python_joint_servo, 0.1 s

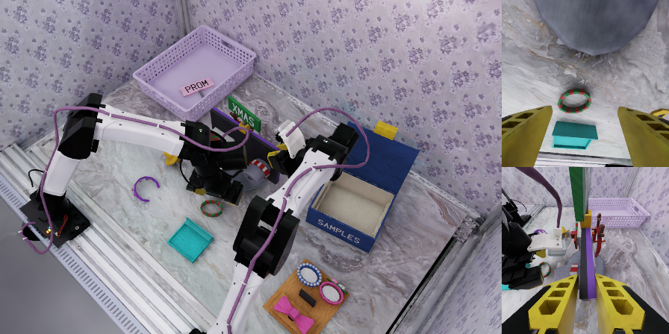R joints 9 129 117 -64 -61 -75, 449 -91 177, -1 88 -48, 100 1 1, 19. L joints -48 123 101 -61 0 -67, 304 -17 59, 8 -8 -99, 34 -93 11, 84. Camera -68 -481 1057, 42 38 -82, 67 -74 -1
right.servo_j([0.150, 2.244, 2.041, -1.121, -1.059, -1.310])
right.gripper.move(0.019)
left.servo_j([-0.838, 2.149, 1.757, -1.058, 0.002, -1.163])
left.gripper.move(0.084)

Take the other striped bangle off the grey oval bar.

left.servo_j([-0.948, 1.974, 1.528, -0.667, -0.358, -0.980])
left.gripper.move(0.085)
